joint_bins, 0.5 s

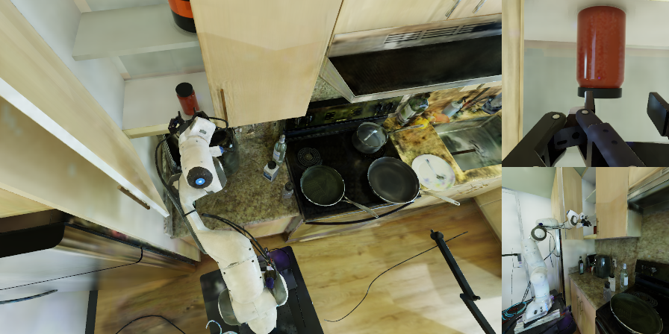R joints -14 -13 18 -89 -5 149 7, 653 67 775, 95 -1 -33, 1 100 0, 52. Camera 54 12 1446, 42 -13 -90, -31 -95 0

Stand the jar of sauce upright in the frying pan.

127 169 140 168 88 115 155 255
